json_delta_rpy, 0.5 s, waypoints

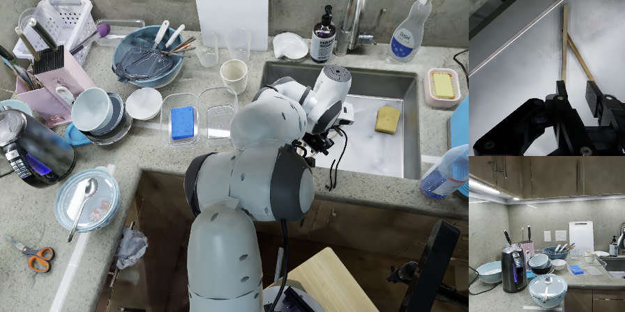R 415 -513 -58, -2 14 -99, 99 15 0, 27. Camera 50 -117 964, 42 -15 -89, -53 -84 -11

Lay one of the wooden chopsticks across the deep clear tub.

{"arm": {"position": {"x": -0.1, "y": -14.8, "z": -35.3}, "rotation": {"roll": -0.1, "pitch": 0.1, "yaw": 0.1}}}
